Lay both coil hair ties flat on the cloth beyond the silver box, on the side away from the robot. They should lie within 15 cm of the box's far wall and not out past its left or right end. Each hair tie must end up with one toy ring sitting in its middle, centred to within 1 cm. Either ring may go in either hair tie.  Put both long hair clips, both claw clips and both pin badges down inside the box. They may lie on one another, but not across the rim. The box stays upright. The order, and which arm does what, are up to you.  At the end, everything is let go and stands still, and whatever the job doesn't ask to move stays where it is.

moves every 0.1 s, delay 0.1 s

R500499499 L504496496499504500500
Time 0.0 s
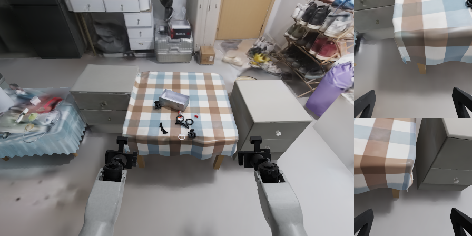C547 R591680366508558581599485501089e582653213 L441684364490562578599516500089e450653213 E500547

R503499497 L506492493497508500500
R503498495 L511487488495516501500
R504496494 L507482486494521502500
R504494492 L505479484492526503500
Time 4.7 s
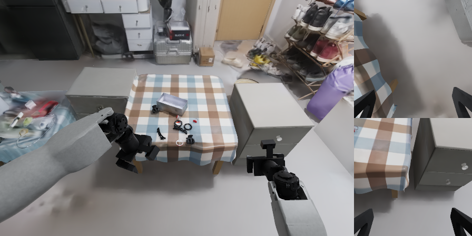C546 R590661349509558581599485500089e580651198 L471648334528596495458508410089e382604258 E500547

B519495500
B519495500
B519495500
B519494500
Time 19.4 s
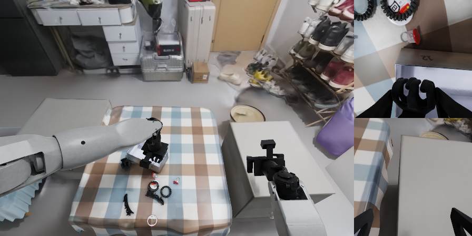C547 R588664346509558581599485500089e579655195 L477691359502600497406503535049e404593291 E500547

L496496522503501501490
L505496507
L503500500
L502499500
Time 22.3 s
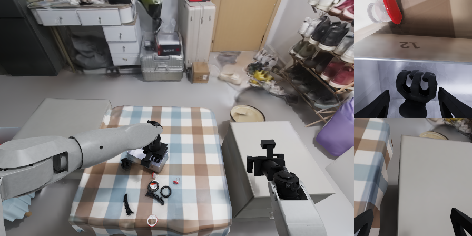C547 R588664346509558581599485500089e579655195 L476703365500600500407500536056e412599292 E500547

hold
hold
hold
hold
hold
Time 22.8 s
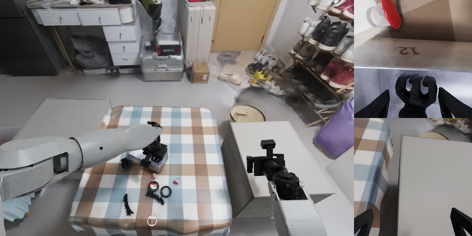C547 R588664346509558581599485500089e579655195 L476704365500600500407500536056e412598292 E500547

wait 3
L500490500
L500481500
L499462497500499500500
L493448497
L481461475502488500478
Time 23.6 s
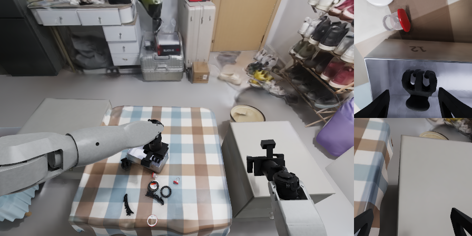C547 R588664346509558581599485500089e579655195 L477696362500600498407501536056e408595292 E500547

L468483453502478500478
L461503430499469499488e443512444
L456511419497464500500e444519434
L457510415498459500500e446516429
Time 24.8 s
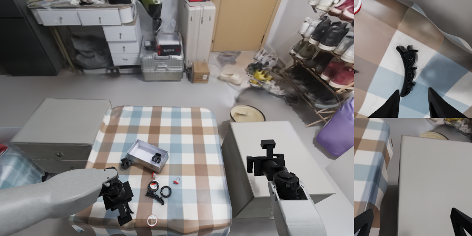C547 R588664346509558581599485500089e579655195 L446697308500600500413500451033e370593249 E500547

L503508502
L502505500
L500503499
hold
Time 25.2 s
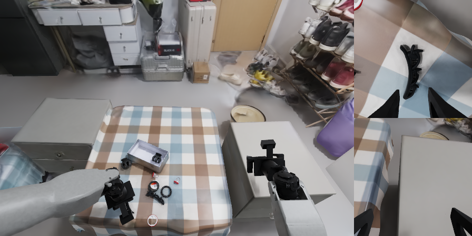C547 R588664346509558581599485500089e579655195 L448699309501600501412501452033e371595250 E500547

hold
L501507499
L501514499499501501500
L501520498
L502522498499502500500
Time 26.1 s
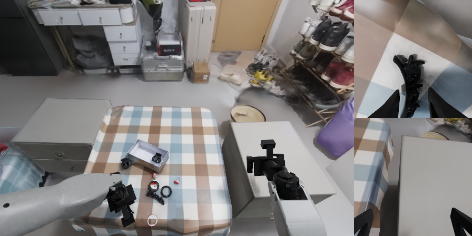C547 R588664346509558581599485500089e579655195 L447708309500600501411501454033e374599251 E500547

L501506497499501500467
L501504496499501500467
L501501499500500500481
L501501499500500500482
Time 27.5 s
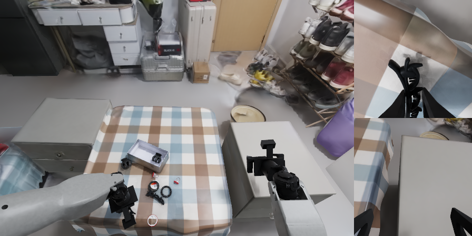C547 R588664346509558581599485500089e579655195 L450700307501600497411499455019e374598252 E500547

L507454554503499500490
L514472568503498500490
L523485572
L525493573501499500490e539521542
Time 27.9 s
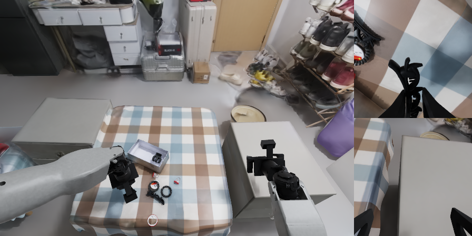C547 R588664346509558581599485500089e579655195 L451689327500600499412500453019e376596259 E500547

L524494573501498500490e542520541
L523494570
L521497566500498500490
L517497554
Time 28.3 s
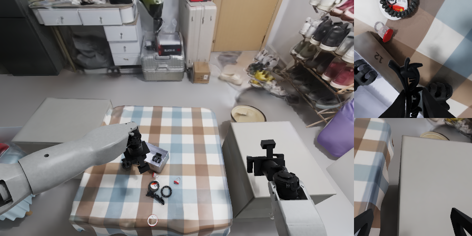C547 R588664346509558581599485500089e579655195 L460689356500600499413499451019e393603275 E500547

L515499543
L509505522
L502510509
L496510501
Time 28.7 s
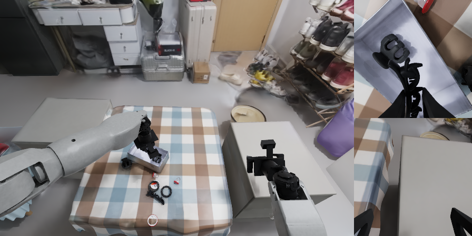C547 R588664346509558581599485500089e579655195 L466689367501600500413501450019e404605283 E500547

L496509500
L497504500
L497500501
L499498501
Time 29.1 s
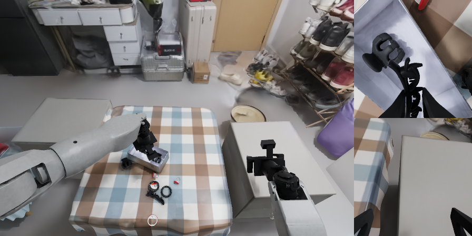C547 R588664346509558581599485500089e579655195 L464693367500600500414500450019e404606283 E500547

L499498501
L498498501
L498499500
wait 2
L501509500
L501519499
L501524498
L503525495
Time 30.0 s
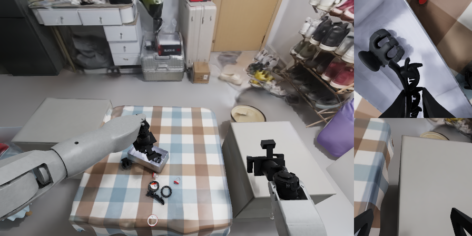C547 R588664346509558581599485500089e579655195 L463697368500600501414500450019e406607283 E500547

L504520496
L503514498
L502507499500500499514
L501504499500500499508
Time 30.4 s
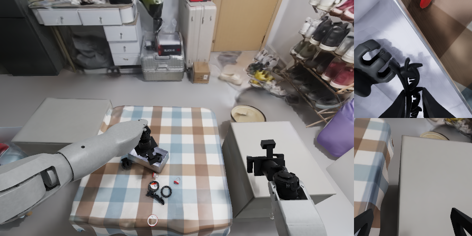C547 R588664346509558581599485500089e579655195 L464702367500600501414500450020e408609282 E500547

L501502499500500500507
L500502498
hold
hold
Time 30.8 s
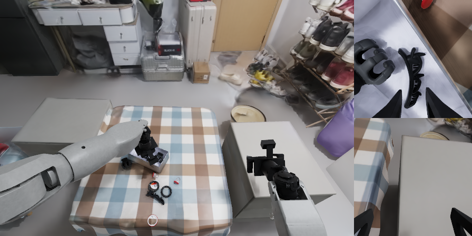C547 R588664346509558581599485500089e579655195 L464703367501600501413501450027e408609282 E500547

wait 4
L500491500
L500482500
L502464498
L499450497
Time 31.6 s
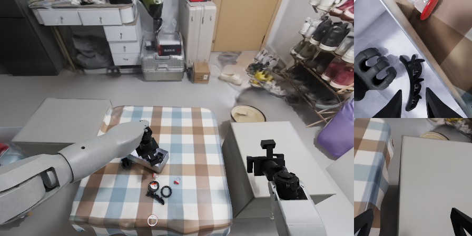C547 R588664346509558581599485500089e579655195 L467699364500600499413499451027e405608281 E500547

L501461475502500499535
L505481451501500499535
L508501429499501500523
L508510422
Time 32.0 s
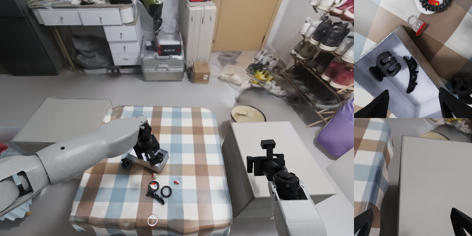C547 R588664346509558581599485500089e579655195 L469686353502600502413502450060e396604277 E500547

L510506426
L510502431e479507467
L510502432500501500500e482508467
L511505429
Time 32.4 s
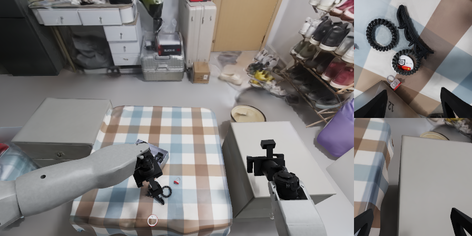C547 R588664346509558581599485500089e579655195 L473688325501600502413502451062e387606265 E500547

L511507428
L510505434
L506511456
L503519473
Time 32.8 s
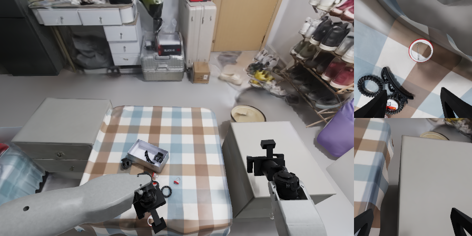C547 R588664346509558581599485500089e579655195 L478691297502600500412502452062e382609254 E500547

L499520490
L500516496
L500510501
L502507502
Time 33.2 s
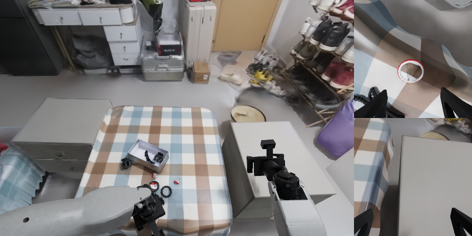C547 R588664346509558581599485500089e579655195 L476698294501600500413501451062e382610252 E500547

L502504501
L501502500
hold
hold
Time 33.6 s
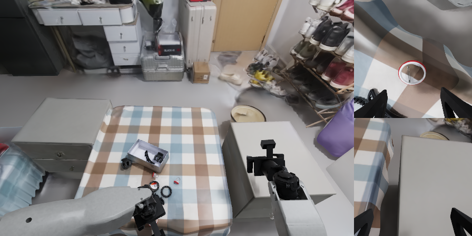C547 R588664346509558581599485500089e579655195 L477699294501600500413501451062e382611252 E500547

hold
L501507500
L501514500
L501520499499501500500
L501522498
L500517499
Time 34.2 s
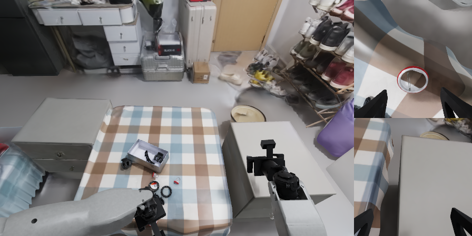C547 R588664346509558581599485500089e579655195 L477704295501600500413501452062e384613252 E500547

L500512499
L500508499
L501507500
L501504500
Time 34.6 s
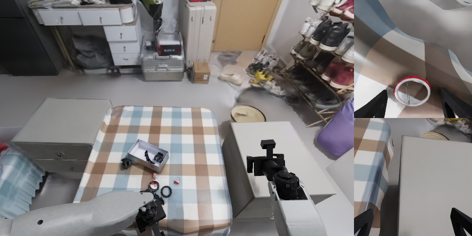C547 R588664346509558581599485500089e579655195 L477709295501600500412501452062e385614252 E500547

hold
L500500499500501500460
L500500499500501500460
L501500500500500500460
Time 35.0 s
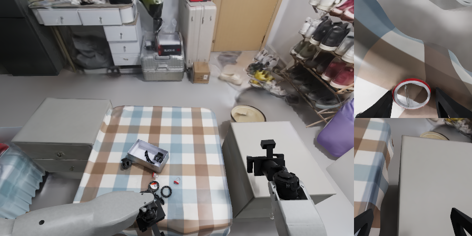C547 R588664346509558581599485500089e579655195 L477710294501600500412501452043e385615252 E500547

L500500500500500500460
L500500500500500500460
L499500500500500500460
hold
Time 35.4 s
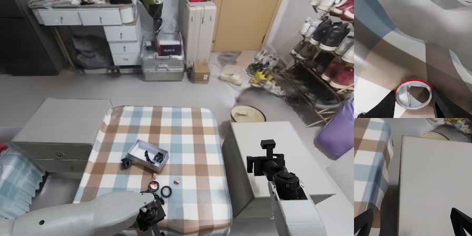C547 R588664346509558581599485500089e579655195 L477710294501600500412501452043e385615252 E500547

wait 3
L500492500
L500484500
L500468502
L498456507
L493451530502496500490
L490454547502493501490
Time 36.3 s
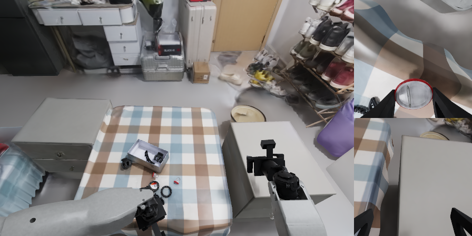C547 R588664346509558581599485500089e579655195 L478696295502600498412501452043e383611254 E500547

L488471562502489501490
L487486569502486501490
L486497570501484501490
L492497567500484500490e523510522
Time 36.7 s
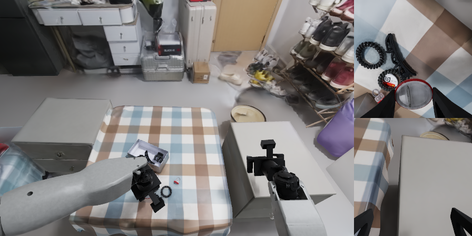C547 R588664346509558581599485500089e579655195 L471689321500600500423500436043e386608261 E500547

L493497567500483500490e526511523
L493497568501483500490
L492499566500484500490
L492497568500486500490
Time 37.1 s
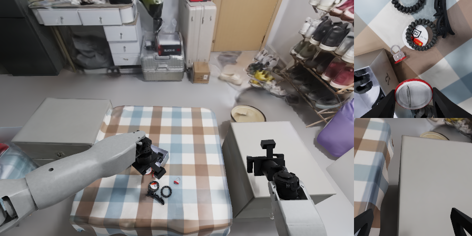C547 R588664346509558581599485500089e579655195 L468689343499600500437500422043e394611268 E500547

L494501564501490499490
L496508556501493499490
L500519531500497500490
L503526509
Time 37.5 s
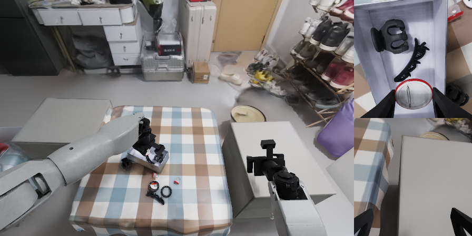C547 R588664346509558581599485500089e579655195 L464693369499600502449501414043e406612278 E500547

L504522498
L503517497
L501510500
L501507501
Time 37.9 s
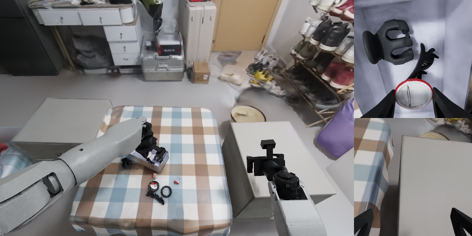C547 R588664346509558581599485500089e579655195 L465700368499600501449500414043e410615279 E500547

L502503501
L502501500
hold
hold
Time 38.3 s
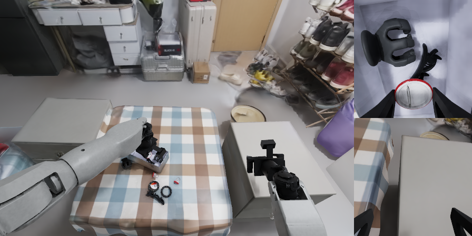C547 R588664346509558581599485500089e579655195 L465701368500600501448500414043e411615279 E500547

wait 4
L500500499500500500514
L500500499500500500509
L499500500500499500508
hold
hold
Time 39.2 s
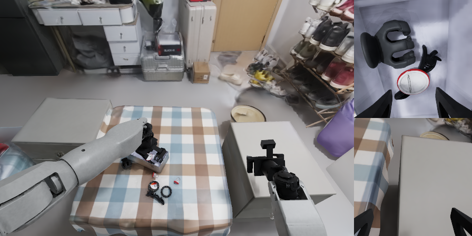C547 R588664346509558581599485500089e579655195 L465701368500600501448500414050e411615279 E500547

hold
L500490500
L500481500
L505467493500499499500
L507458488501496500500
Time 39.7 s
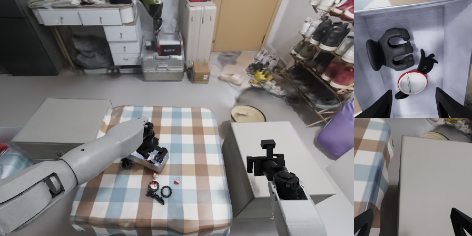C547 R588664346509558581599485500089e579655195 L468696365500600499449499414050e408614278 E500547

L517472468501488500517
L528491451501481499517
L536507435499478499510
L537515428497476499500
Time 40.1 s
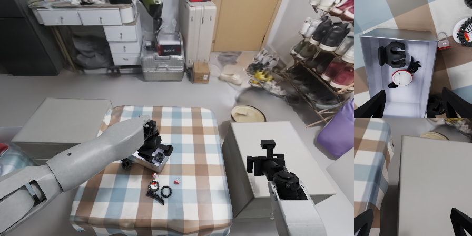C547 R588664346509558581599485500089e579655195 L475687351500600502472502404066e403615272 E500547

L537510435499479499500
L536506441500482499500
L526514458500489500500e509526474
L517521473500496499500e513526476
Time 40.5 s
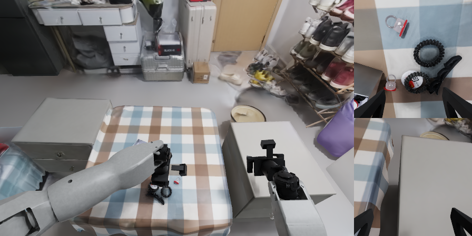C547 R588664346509558581599485500089e579655195 L487690330500600501496501400066e402622264 E500547

L509524485
L505521488
L501514498
L501507503e510512491
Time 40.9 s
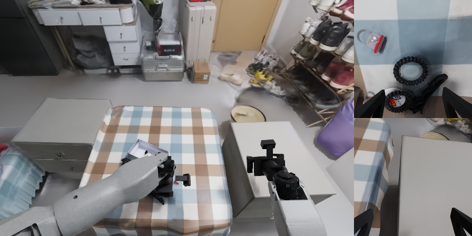C547 R588664346509558581599485500089e579655195 L490698324501600500499500400066e406630257 E500547

L502503502e509511492
L504504496
L504505492
hold
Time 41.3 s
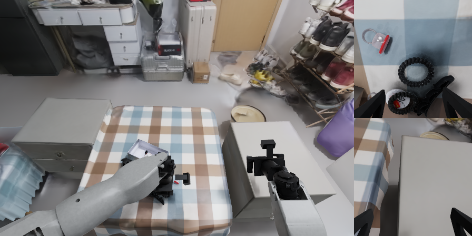C547 R588664346509558581599485500089e579655195 L490699325501600501499501400066e407632255 E500547

hold
hold
L501506501
L501514500
L501520499499500501500
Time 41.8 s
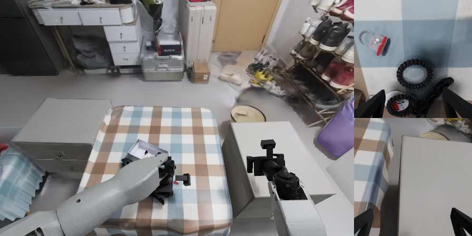C547 R588664346509558581599485500089e579655195 L490700325501600502498502400066e408632254 E500547

L501522496e515515488
L501517498e515515487
L504515495
L504513493
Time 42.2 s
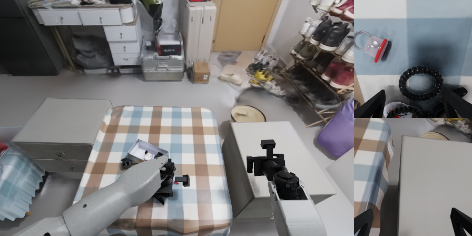C547 R588664346509558581599485500089e579655195 L490707325500600501499501400066e412637251 E500547

L501508499
L500504500500500500460e507507493
L500502499500500500460e506506493
L501503497500500500460
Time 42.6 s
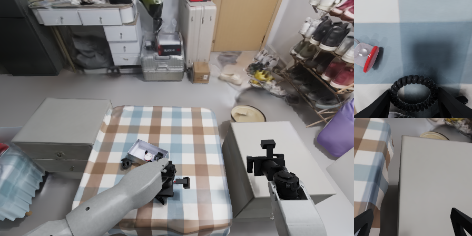C547 R588664346509558581599485500089e579655195 L490709325500600501499501400054e414638250 E500547

L502503496499501500460
L501502497499500500460
L501502497
L500502498
L501501498
L501501498
L500501498
L500501498
L500501498
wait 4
L500493499
L500485499
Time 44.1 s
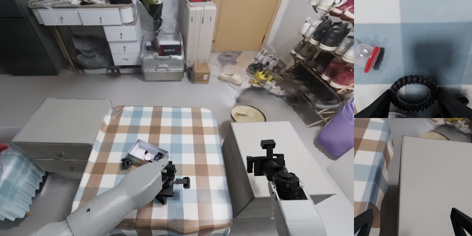C547 R588664346509558581599485500089e579655195 L491709325500600500498500400054e415639249 E500547

L498467504
L496452513503500500490e490491509
L490446540505501501490e495487522
L489450558505502501490
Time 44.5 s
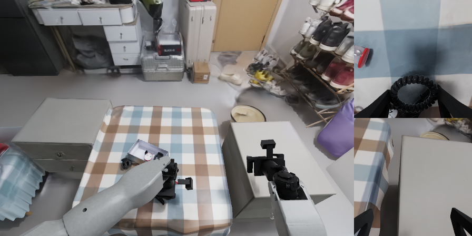C547 R588664346509558581599485500089e579655195 L492697324501600497497497400054e414636253 E500547

L489467571504503500490
L489480579505504500490
L491489579504505500490
L493490576503506500490
